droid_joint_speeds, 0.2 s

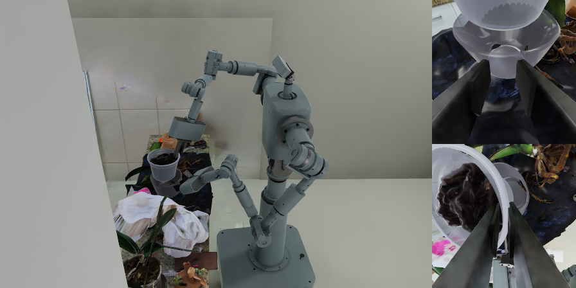R joints 17 110 11 -50 80 89 141, 524 136 195, 39 14 -91, -86 -31 -41, 9. L joints 53 85 90 120 143 108 14, 522 216 77, 60 -51 -61, -65 -76 0, 31. Camera 499 1558 1219, -9 -82 -56, -99 11 0

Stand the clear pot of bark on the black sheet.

[0.01, 0.00, 0.01, 0.00, 0.01, 0.01, 0.00, 1.00, 0.00, -0.01, -0.03, 0.04, -0.03, 0.04, 0.00, 0.66]
